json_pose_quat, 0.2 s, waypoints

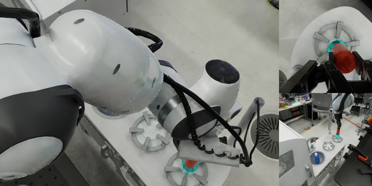R 614 -145 166, -13 -13 -98, -70 71 0, 34. Camera 323 -274 1052, 29 37 -88, 79 -61 0
{"arm": {"position": [0.614, -0.145, 0.166], "rotation": [0.086, 0.377, -0.922, 0.033], "gripper": 0.034}}

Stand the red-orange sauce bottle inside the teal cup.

{"arm": {"position": [0.617, -0.146, 0.158], "rotation": [0.084, 0.377, -0.922, 0.034], "gripper": 0.000}}
